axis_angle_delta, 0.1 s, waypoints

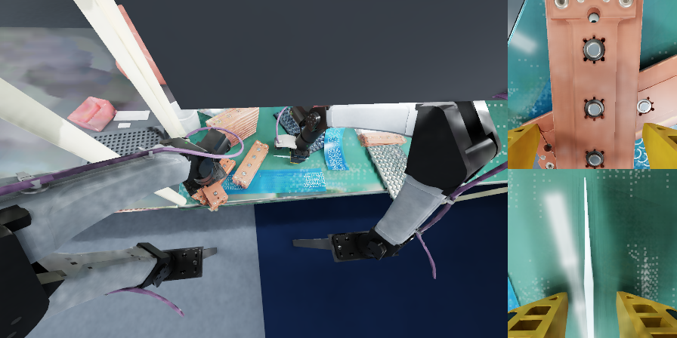R 349 -143 13, 2 13 -99, 99 -15 0, 33. L 249 198 51, 23 16 -96, 50 -86 -2, 76. Camera 44 71 557, 42 -8 -90, -8 -100 5

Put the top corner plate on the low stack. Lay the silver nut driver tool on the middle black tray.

right position: -0.3 -0.1 -0.4; rotation: -0.73 0.37 0.57 0.7; gripper: 3.2
left position: 0.1 -0.1 -0.1; rotation: -0.87 -0.46 0.17 0.7; gripper: 7.5
